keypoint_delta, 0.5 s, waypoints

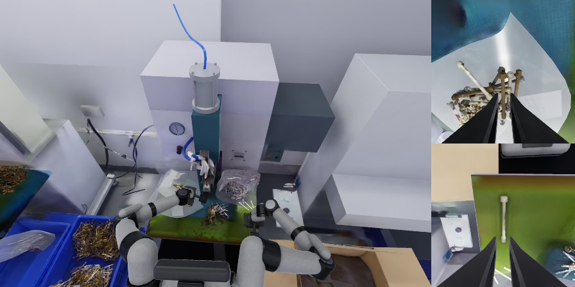R 194 1136 460, 0 100 0, -100 0 8, 15. L -158 1139 625, -3 98 21, -24 20 -95, 14. Camera 1201, 0 72 69, 100 0 0

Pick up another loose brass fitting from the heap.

R500500500505500500496500500 L497531509499498505496500497
